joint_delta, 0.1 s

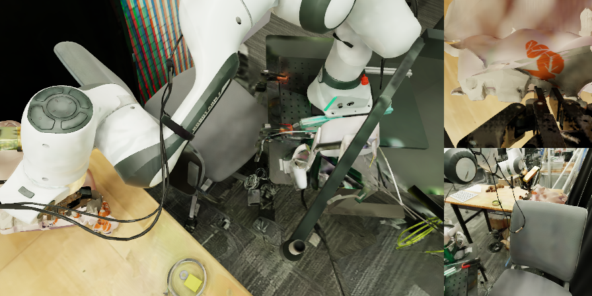R joints 28 47 16 -67 -26 137 -62, 689 528 96, 43 17 -89, -81 -35 -46, 13. Camera 336 652 686, 2 -46 -89, -100 -7 1

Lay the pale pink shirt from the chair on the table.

R550547487565480459500488
